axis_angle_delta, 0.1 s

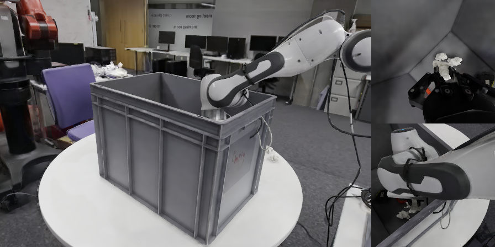R 585 164 156, -30 23 -93, 71 70 -6, 34. Camera 185 886 649, 56 -74 -37, -78 -62 5

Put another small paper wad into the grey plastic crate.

position: -0.4 -0.6 -3.7; rotation: 0.19 0.55 -0.81 1.8; gripper: 0.0
